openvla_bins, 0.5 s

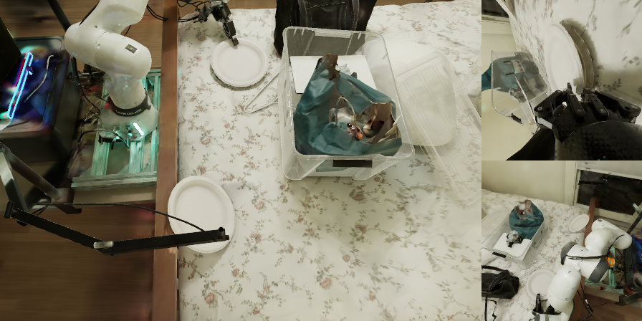R -25 -529 1437, 43 89 18, -18 -12 98, 23. Camera 1068, 1 -46 -89

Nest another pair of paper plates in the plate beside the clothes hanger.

111 98 130 148 116 137 85
